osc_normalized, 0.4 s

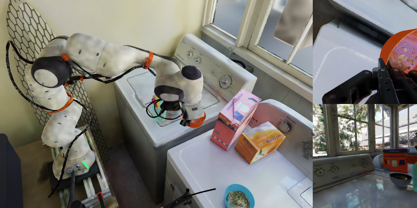R 520 -240 155, 17 11 -98, 86 46 20, 3. Camera 90 -729 899, 33 63 -70, 89 -46 0

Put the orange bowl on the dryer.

[-0.079, -0.358, -0.011, 0.000, -0.001, -0.166, 0.99]
